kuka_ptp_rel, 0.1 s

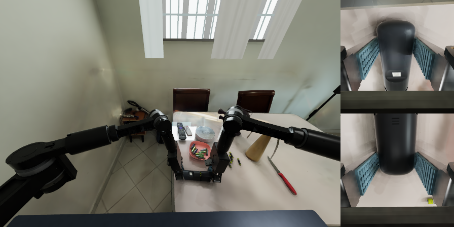R joints -3 46 -101 87 88 -27, 396 -227 22, 0 0 -100, 100 -9 0, 50. L joints 4 94 -61 85 -75 30, 408 -72 18, -3 -26 -96, 100 -8 -1, 46. Torso joints 189. Base. Camera 101 0 623, 82 -2 -57, -2 -100 1

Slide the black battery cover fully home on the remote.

R: PTP_REL {A1 0.00, A2 0.19, A3 0.15, A4 0.02, A5 0.01, A6 0.01}
R: GRIP(45.4)
L: GRIP(30.0)
